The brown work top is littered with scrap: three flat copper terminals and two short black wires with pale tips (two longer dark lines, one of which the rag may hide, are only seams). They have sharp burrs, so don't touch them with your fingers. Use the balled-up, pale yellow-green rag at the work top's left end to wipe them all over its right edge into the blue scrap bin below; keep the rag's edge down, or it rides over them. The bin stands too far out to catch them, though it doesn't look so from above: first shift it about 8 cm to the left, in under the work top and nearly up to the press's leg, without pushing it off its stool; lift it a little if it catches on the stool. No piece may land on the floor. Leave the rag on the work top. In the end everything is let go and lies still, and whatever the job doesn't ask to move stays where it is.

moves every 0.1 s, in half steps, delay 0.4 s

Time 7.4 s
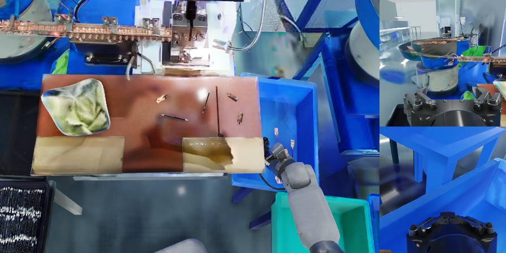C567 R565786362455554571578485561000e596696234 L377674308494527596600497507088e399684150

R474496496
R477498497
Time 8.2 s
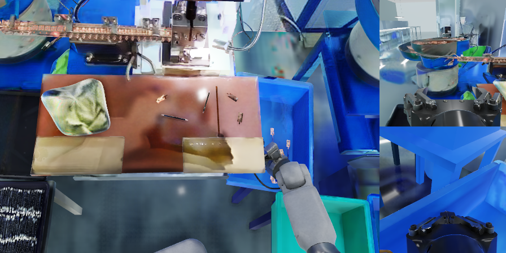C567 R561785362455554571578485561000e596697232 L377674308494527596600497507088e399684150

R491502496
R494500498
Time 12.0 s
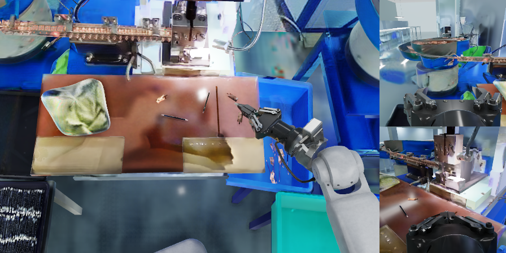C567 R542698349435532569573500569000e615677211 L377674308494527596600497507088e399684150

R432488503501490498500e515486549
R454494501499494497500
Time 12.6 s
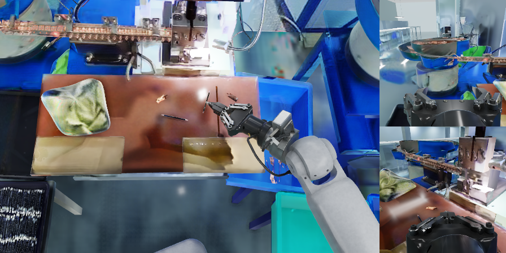C567 R523696348429533563567500575000e617677222 L377674308494527596600497507088e399684150

R455494504500490496512
R444496506500490496513
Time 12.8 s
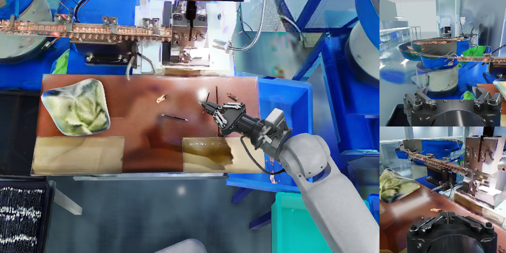C567 R517695347428534560564500577005e617677226 L377674308494527596600497507088e399684150

R433490506500488496510
R458494507500492496500e507468559
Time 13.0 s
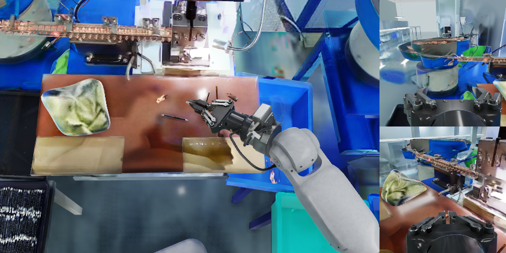C567 R510694347426535557561500579005e618675232 L377674308494527596600497507088e399684150

R458492509500490496514e507462565
R446498507498486493514
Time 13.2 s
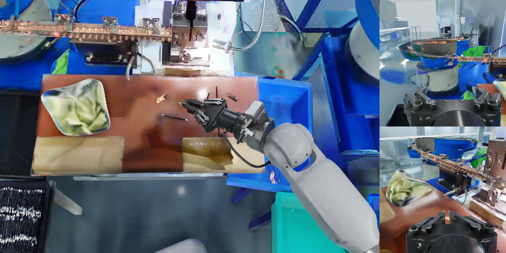C567 R505694347424536554558500582011e618674237 L377674308494527596600497507088e399684150

R435492507498484493510
R457492511500490496500e484486556
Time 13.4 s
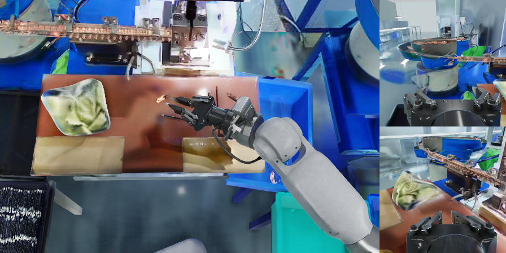C567 R498693346422537550554500584017e617673243 L377674308494527596600497507088e399684150

R457492511500490496514e484482558
R449496510499488491514
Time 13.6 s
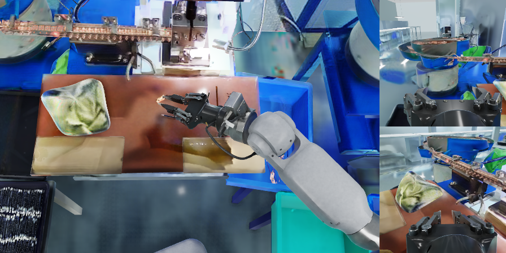C567 R493693346420539546550500587025e617670250 L377674308494527596600497507088e399684150

R435490511498484493510
R455490510500490496500
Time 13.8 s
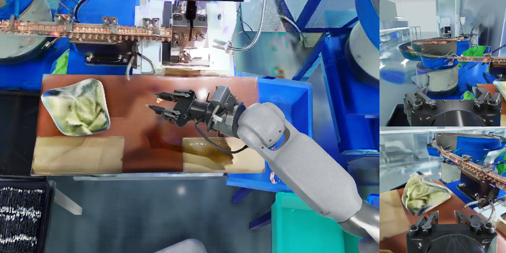C567 R486692346418540541544500590031e614671256 L377674308494527596600497507088e399684150

R458492514500492496514e474480554
R444494510498486493514e465474566
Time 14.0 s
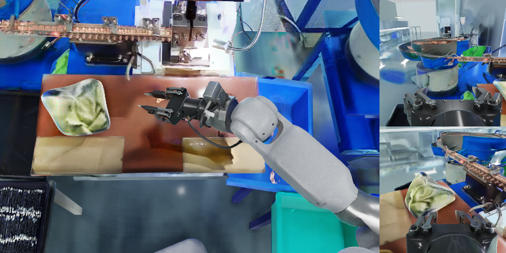C567 R481692346417543537540499592039e612670262 L377674308494527596600497507088e399684150

R441492513498486493509
R458492514500492496500
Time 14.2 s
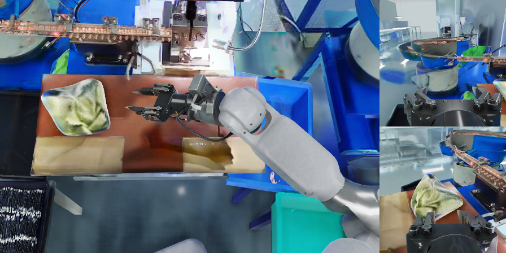C567 R474691345416544531534499594045e607671268 L377674308494527596600497507088e399684150

R465496512500492496514e473478541
R470496512500492496514e477470542
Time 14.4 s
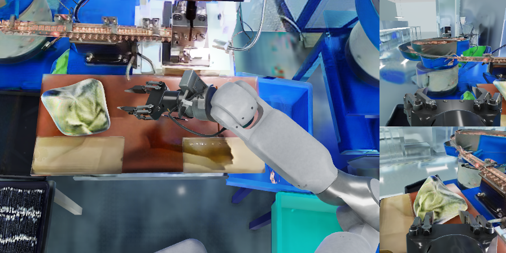C567 R469691345415546527530500595052e604670274 L377674308494527596600497507088e399684150

R471494512500494496510
R477498510499496497500
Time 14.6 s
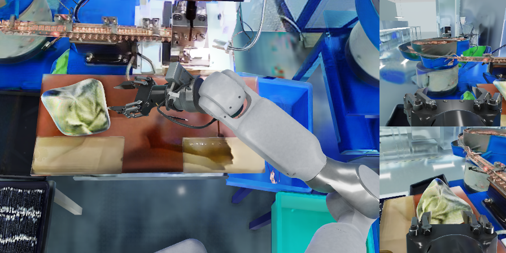C567 R463690345415548522525500597058e599668280 L377674308494527596600497507088e399684150

R482498512501498498500
R489500513501498498500e496468522
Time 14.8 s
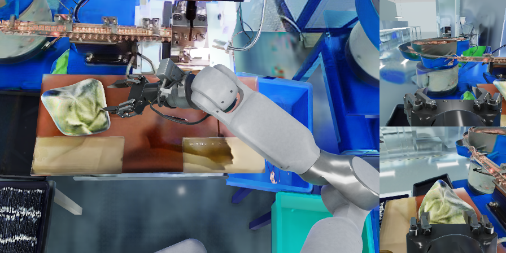C567 R459689345415549518521500598066e596667284 L377674308494527596600497507088e399684150

R490498509e499460523
R496498516501500496500
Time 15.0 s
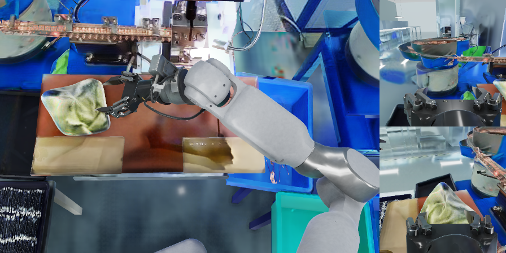C567 R456689345415550516518500598071e594665287 L377674308494527596600497507088e399684150

R493498512499498497500
R491496512
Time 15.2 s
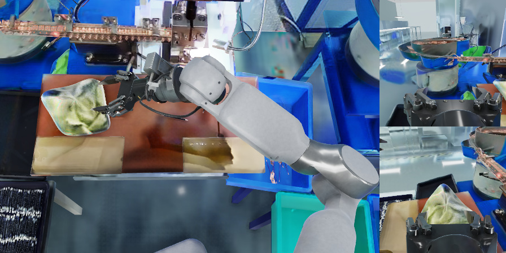C567 R453689345415550514516500599071e592664289 L377674308494527596600497507088e399684150

R496500511501500498500e499474514
R500500511e504472510
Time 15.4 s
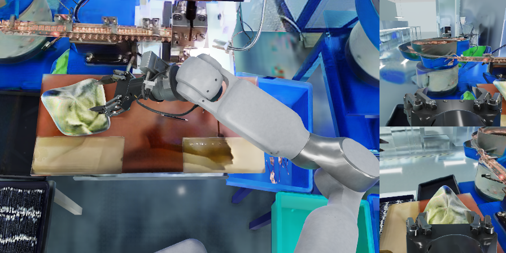C567 R452689345415551513515500599071e592661291 L377674308494527596600497507088e399684150

R509500516
R508500512
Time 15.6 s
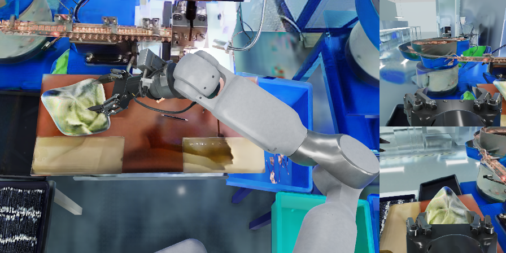C567 R450688345415551511514501599071e590660292 L377674308494527596600497507088e399684150

R508498512
R506498511
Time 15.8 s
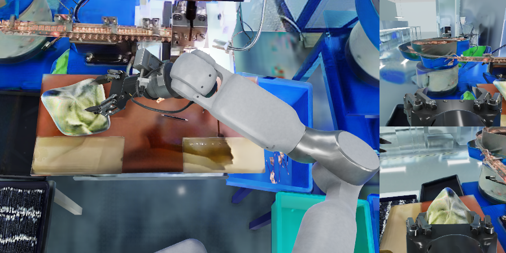C567 R449688344415552510512501599071e590658293 L377674308494527596600497507088e399684150

R503498508
R504498506
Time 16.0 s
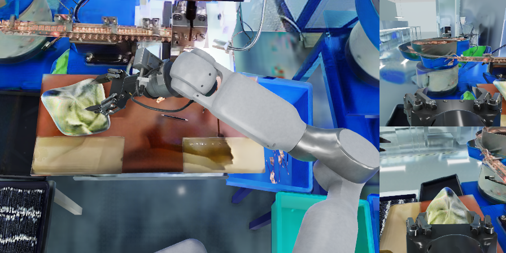C567 R449689345415552510512500599071e590657294 L377674308494527596600497507088e399684150

R502498505
hold
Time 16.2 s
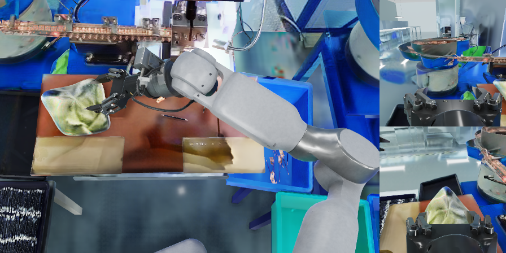C567 R450689345415552511513500599071e590657294 L377674308494527596600497507088e399684150

hold
hold
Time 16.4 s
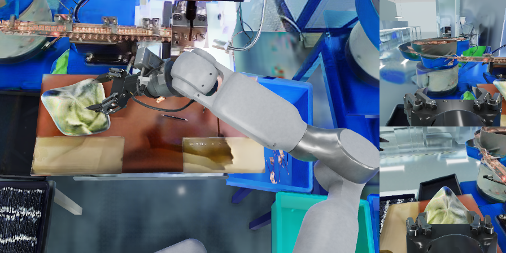C567 R450689346415552511513500599071e590657294 L377674308494527596600497507088e399684150

hold
R471504503
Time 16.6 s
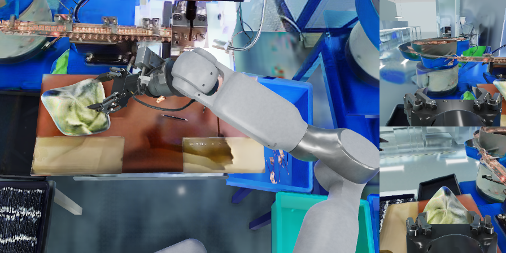C567 R450689346415552511513500599071e590657294 L377674308494527596600497507088e399684150

R441510507499500497500
R450512502
R452512507e462484526
R442516511500502496500e451480532
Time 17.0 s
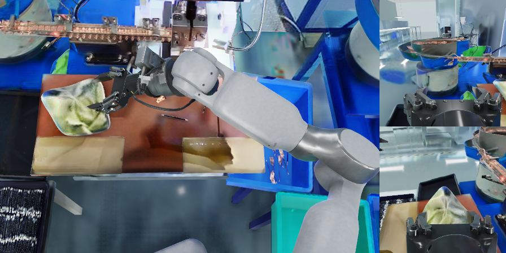C567 R449689347415552512514500599071e589657294 L377674308494527596600497507088e399684150

R452512502
R455516504
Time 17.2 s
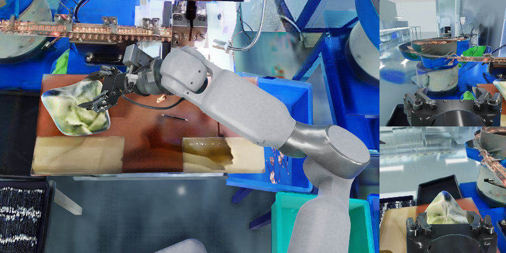C567 R443689347416552511513500599071e584658297 L377674308494527596600497507088e399684150

R449524510499500497500
R447530503e453484522
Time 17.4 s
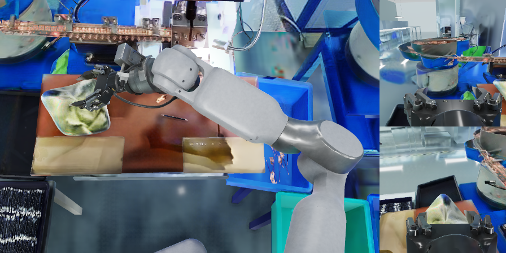C567 R438690348416553512514500599071e581657299 L377674308494527596600497507088e399684150

R461532506e467480517
R473538509
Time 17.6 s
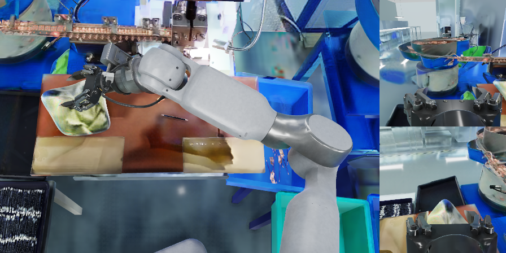C567 R433691349417554512514500599071e575656302 L377674308494527596600497507088e399684150

R470540499
R485526500501500498494
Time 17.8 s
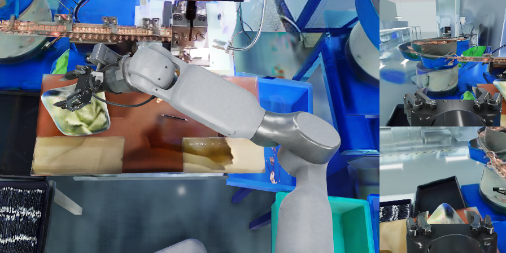C567 R427693349417554511514501599071e571656303 L377674308494527596600497507088e399684150

R496516499501500498494e496494505
R500504500500500500487e501490503
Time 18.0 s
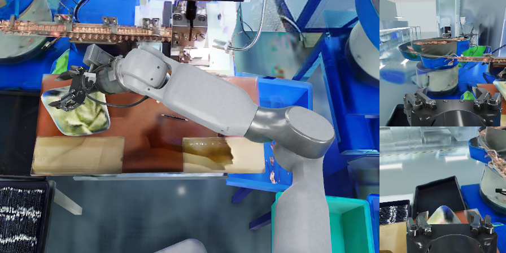C567 R424696350417554512514500599071e568655305 L377674308494527596600497507088e399684150

R502504501501500498487
R502504501501500498487
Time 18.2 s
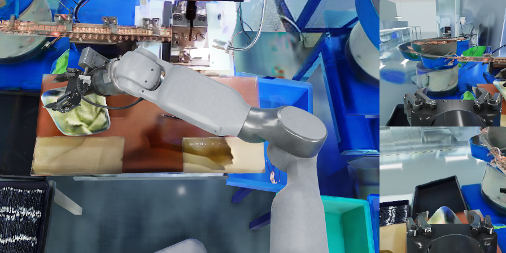C567 R421699350417554511514500599071e565655305 L377674308494527596600497507088e399684150

R503504499500500500487
R501504498500500500487
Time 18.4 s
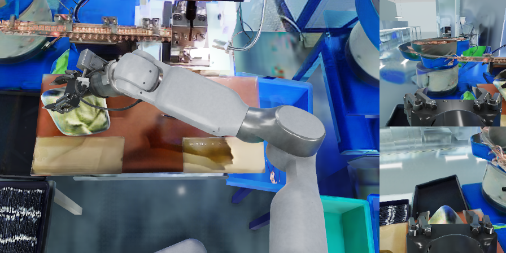C567 R421700350417555512514500599065e565655305 L377674308494527596600497507088e399684150

R501504498500500500487
R501502498500500500487
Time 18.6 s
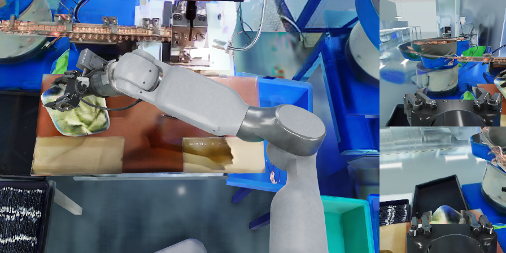C567 R421700350417555512514500599056e565654306 L377674308494527596600497507088e399684150

R501500498500500500487
R501500498500500500494
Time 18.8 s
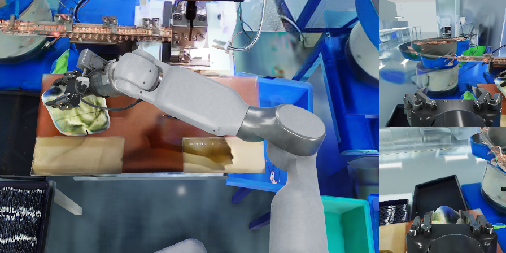C567 R421700350417555512514500599048e565654306 L377674308494527596600497507088e399684150

R500500500500500500494
R513494516496510509494
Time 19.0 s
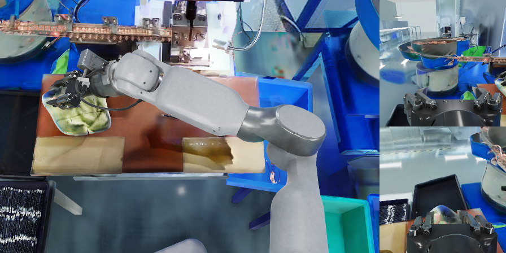C567 R421700350417555512514500599044e565655305 L377674308494527596600497507088e399684150

R527488534493520519504
R537488543494526521500
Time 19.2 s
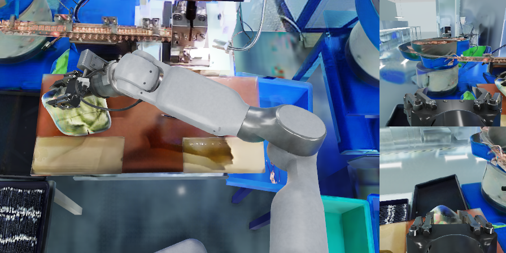C567 R421700350417555512514500599044e565655305 L377674308494527596600497507088e399684150

R532484538494526521500
R530484533494524521500e537518478
